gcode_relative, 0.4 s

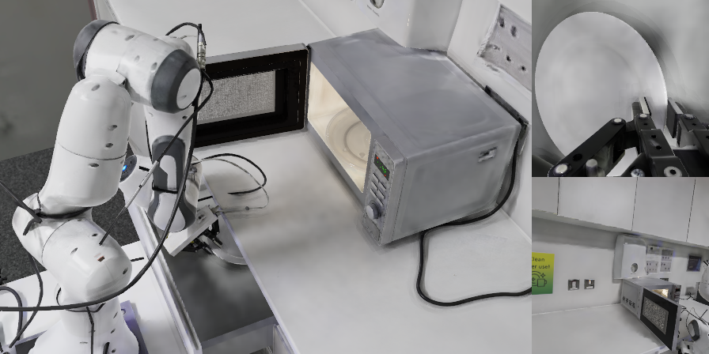R 322 217 -175, 49 -13 -86, -87 -7 -49, 20. Camera 1 -807 1080, 30 66 -69, 91 -41 0

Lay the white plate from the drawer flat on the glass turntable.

G91 G1 X-9.5 Y-1.5 Z25.0 A0.0 B0.0 C0.0 S0.4
